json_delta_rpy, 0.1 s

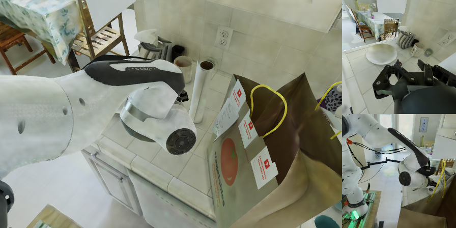R 591 35 165, 68 55 -49, 70 -70 18, 67. Camera 115 -264 762, 54 30 -78, 49 -87 0

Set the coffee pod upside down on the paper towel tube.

{"arm": {"position": {"x": 1.7, "y": 5.4, "z": -12.6}, "rotation": {"roll": 2.1, "pitch": 0.1, "yaw": -1.7}, "grip": 0.76}}
